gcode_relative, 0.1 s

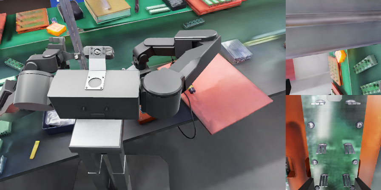R 360 -122 67, -1 -1 -100, 90 44 -1, 39. L 364 237 257, 93 -2 -35, -35 -1 -93, 100. Camera -439 -155 928, 62 2 -78, 2 -100 -1

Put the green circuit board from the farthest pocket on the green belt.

T1 G91 G1 X0.4 Y0.8 Z1.9 A0.0 B0.0 C0.0 S0.0
T2 G91 G1 X0.0 Y0.0 Z0.0 A0.0 B0.0 C0.0 S98.7
